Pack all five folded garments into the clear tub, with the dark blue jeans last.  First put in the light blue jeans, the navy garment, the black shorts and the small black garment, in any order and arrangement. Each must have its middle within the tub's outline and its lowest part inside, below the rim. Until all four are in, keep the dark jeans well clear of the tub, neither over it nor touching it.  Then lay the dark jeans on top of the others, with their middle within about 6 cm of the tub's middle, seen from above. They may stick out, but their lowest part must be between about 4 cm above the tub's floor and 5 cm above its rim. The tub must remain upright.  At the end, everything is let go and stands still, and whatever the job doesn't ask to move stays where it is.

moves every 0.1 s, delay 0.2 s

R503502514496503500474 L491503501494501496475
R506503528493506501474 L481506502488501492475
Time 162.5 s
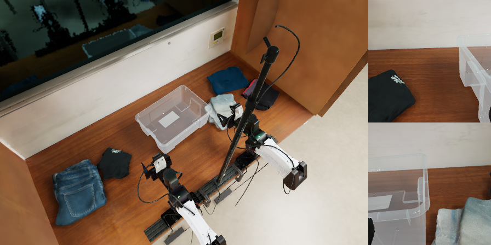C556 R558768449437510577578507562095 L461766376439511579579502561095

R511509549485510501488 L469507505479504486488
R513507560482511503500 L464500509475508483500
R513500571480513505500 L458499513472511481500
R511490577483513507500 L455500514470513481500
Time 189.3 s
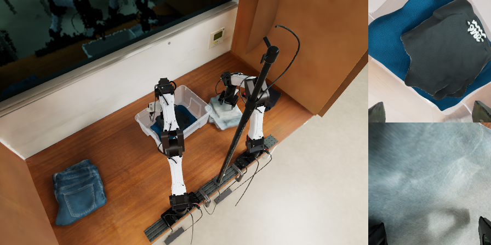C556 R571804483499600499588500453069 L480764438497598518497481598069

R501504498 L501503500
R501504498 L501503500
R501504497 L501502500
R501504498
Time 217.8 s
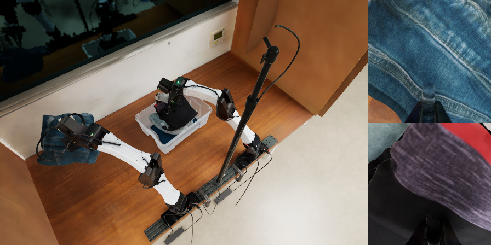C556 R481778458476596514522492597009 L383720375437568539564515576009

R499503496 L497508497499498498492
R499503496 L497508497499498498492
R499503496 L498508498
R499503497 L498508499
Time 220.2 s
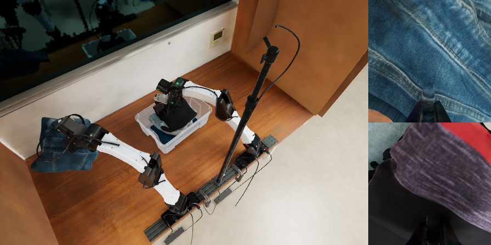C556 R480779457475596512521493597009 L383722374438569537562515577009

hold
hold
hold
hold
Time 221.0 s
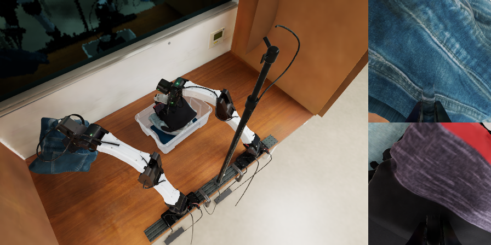C556 R480779457475596512521493597009 L383722374438569537562515577009

hold
hold
hold
hold
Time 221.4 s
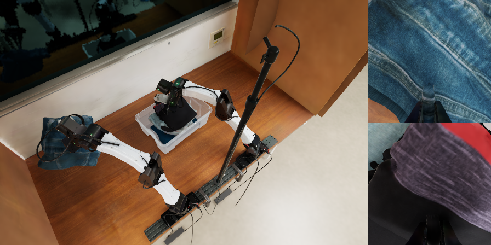C556 R480779457475596512521493597009 L383722374438569537563515577009

hold
hold
hold
hold
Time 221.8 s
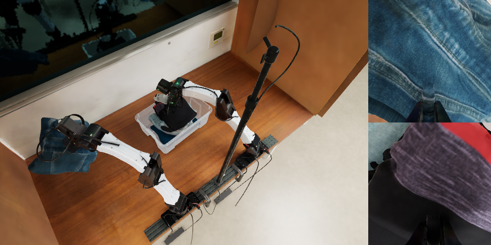C556 R480779457475596512521493597009 L383722374438569537563515577009

hold
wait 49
R502496499500500500540
R503491499500500500540
R503487498500500501540
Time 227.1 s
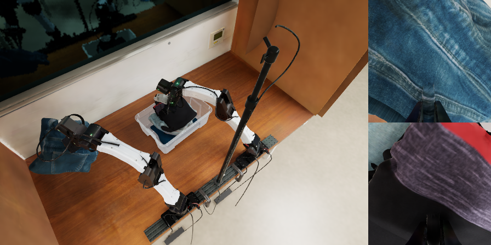C556 R480779457475596512521493597022 L383722374438569537562515577009

R502482499500500502522
R505474502501500504514 L512500509499504499491
R508466505503500505500 L523500518498508498491
R525457511504503506500 L543500532497514497491
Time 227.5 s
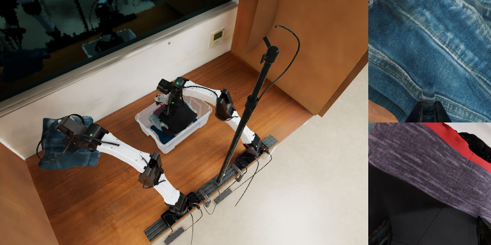C556 R482779456478597511521494598069 L383722375438569537563515577009

R542447518504505507500 L560499542497518496491
R565447526503513505500 L574496548497521496491
R575451530502519504500 L581492548497523497491
R579460528501522503500 L581490547497523497491
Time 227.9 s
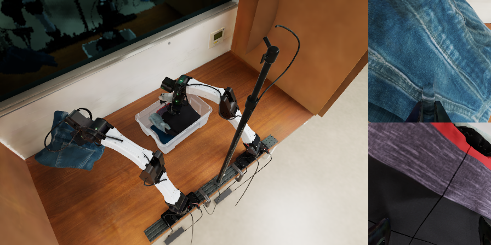C556 R494775459482598509527496596069 L396725388448574543575514565009

R579468525500523501500 L580493545496523496491
R579472523499523501500 L576495543497522497491
R579473523500524501500 L571491543500521500491
R579473523500524501500 L569491542502521502491
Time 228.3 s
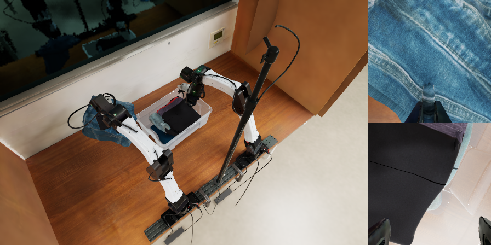C556 R521771468490599508549498587069 L422725407466579552590512541009

R579474522501523501500 L570491541504521503491
R574476521501522501500 L570491541505521503491
R571477519502520500500 L573494540504522503491
R555478515503515501500 L574497539503523502491
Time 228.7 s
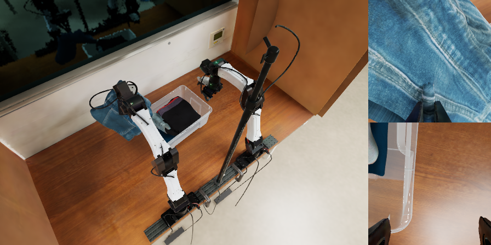C556 R551769477498600502573500568069 L447723427479575563598514515009

R543478511504511501500 L573500541503523502491
R523478505506505501500 L560517536497520500491
R510478503508501502500 L547533533491516499491
R503478503508499502500 L534545530489509498491
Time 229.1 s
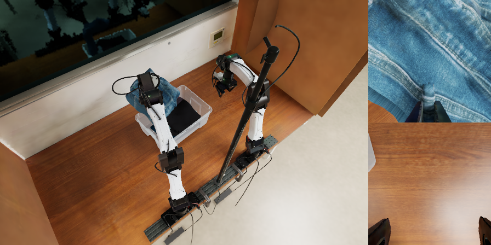C556 R564769480500600498582501557069 L469722439493572569598516492009

R503478502508499502500 L528549527489504497491
R503478503509499502500 L527543528493500497491
R502478503509499503500 L532542530494499495491
R502480502508499502500 L533555528490499494492
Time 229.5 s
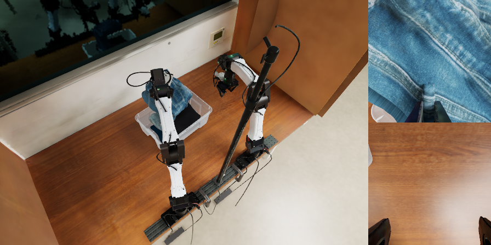C556 R564769480500600498582501558069 L479731450500575566597516483009

R502485502506500502500 L529567524486498494492
R501493503503500501500 L517574516482497496492
R501498503 L508578508480496497492
R500499503 L502579503479496498492
